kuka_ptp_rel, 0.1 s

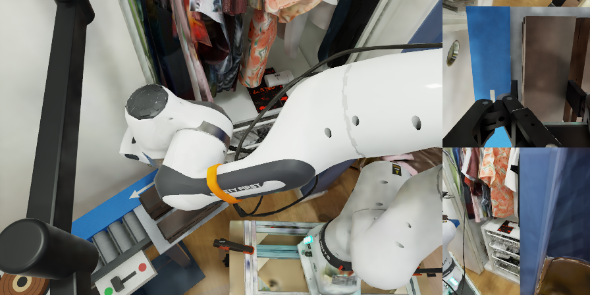R joints 74 -10 0 -140 -2 130 -51, 443 -128 248, 0 0 -100, -61 79 0, 55. Camera 322 146 968, 1 -45 -89, -100 -2 0

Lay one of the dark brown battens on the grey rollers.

GRIP(14.0)
